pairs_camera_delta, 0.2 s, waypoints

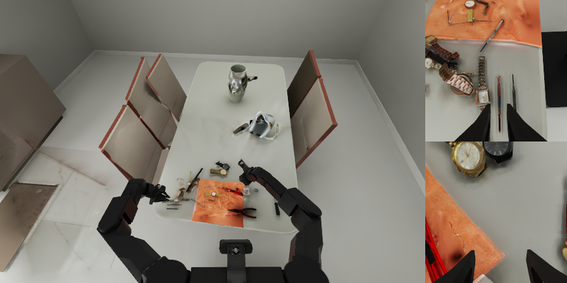R 191 224 1289, -32 27 91, 73 -54 42, 49. L -257 328 1192, 75 43 49, -3 77 -63, 16. Camera 1200, -3 -64 -77

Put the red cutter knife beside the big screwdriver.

R: position x=-21 y=+18 z=-17 rotation rx=-0.1 ry=-3.5 rz=-5.5 grip=+1 | L: position x=+0 y=+0 z=+0 grip=+1
